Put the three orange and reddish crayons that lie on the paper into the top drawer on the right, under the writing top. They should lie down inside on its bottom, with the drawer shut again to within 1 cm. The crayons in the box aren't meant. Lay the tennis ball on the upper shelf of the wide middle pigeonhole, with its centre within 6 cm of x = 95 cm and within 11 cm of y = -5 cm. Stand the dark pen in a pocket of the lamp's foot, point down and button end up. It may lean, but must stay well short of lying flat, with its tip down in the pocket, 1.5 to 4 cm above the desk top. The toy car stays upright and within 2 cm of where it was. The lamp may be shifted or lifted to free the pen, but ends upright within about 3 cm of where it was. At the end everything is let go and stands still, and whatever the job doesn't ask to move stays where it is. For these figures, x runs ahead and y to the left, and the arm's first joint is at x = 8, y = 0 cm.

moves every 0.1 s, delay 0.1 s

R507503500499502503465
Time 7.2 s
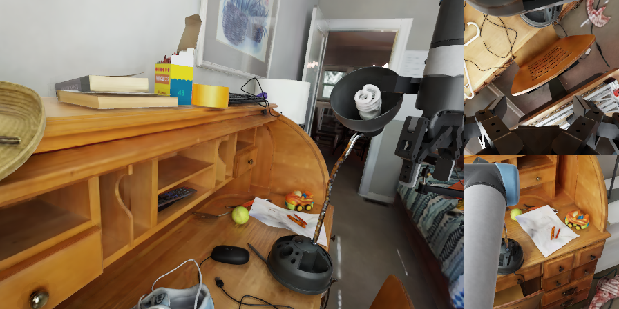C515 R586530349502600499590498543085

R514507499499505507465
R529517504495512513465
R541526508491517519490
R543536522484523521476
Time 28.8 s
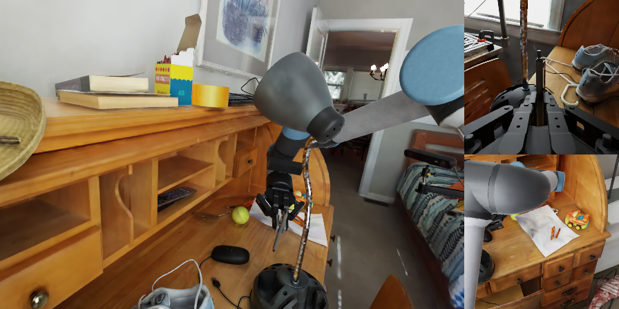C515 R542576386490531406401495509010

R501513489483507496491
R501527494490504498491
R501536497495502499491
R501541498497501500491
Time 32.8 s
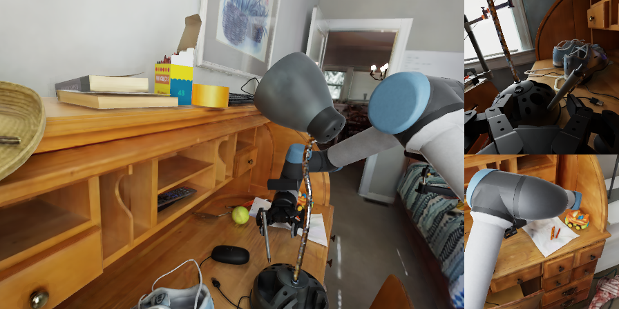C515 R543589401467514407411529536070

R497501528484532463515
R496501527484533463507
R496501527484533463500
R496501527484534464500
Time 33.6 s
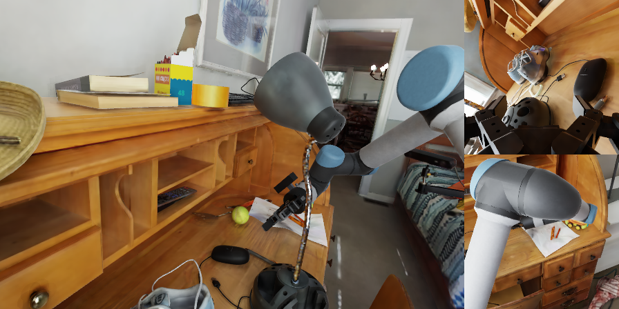C515 R541590414432526431475580555085

R495500527482537468500
R494500527482538469500
R493499527482539471500
R492499527481540473500
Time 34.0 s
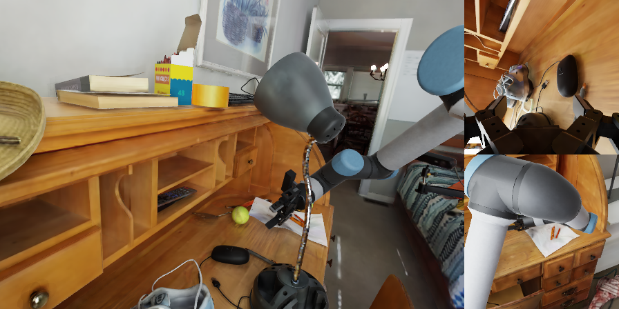C515 R539590420422537449513589545085

R492499527480542474500
R491498527479542476500
R493498521483534481500
R495498515487526487500
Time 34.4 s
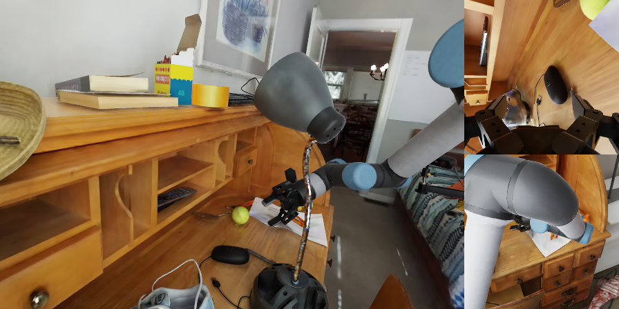C515 R538590426418547467541588524085

R496498510492517492500
R498499505495510496500
R498500502498505498500
hold
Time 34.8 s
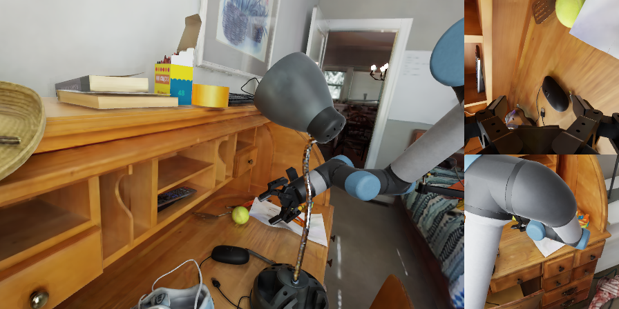C515 R537590429417550475549586512085

hold
hold
hold
hold
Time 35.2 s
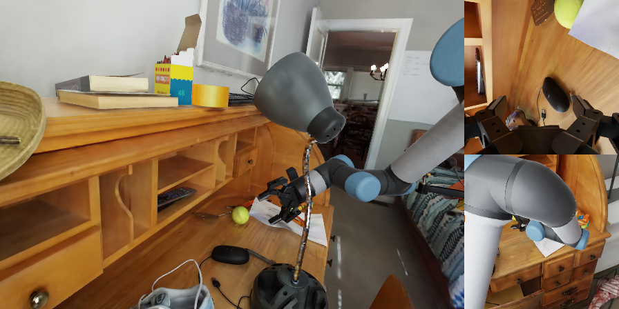C515 R537590429417551476550586511085

hold
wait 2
R501501498503495501460
R501502497505490502460
R501503493513477505460
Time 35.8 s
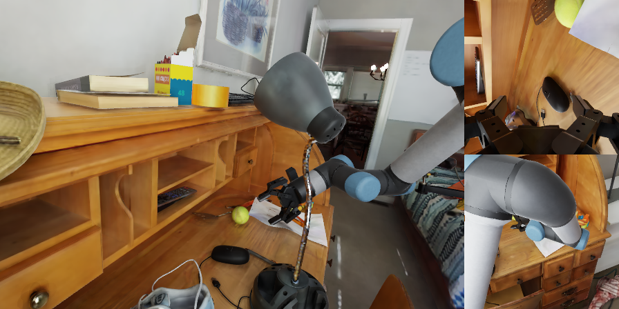C515 R537590428418551474549586513085

R502504491519466508490
R502505488525456510460
R503506485529449512470
R503506484531444513483
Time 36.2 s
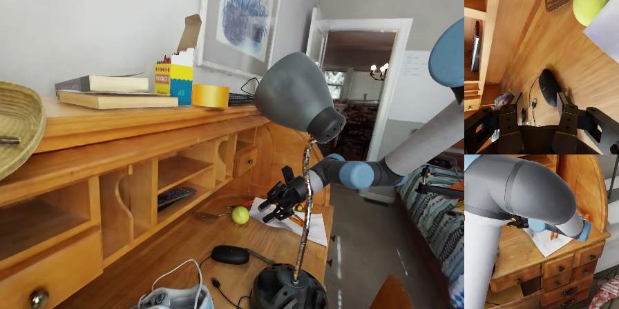C515 R537591426425552460536584541045

R504506483532442514483
R504506483532440514491
R504507483532440514500
R504507484532439514500
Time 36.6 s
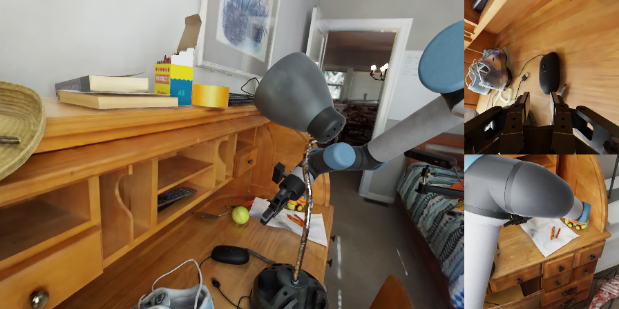C515 R538593422443558442499570571028

R504508484532439514500
R504508485533439514500
R504509486533440514500
R504509487533440514500
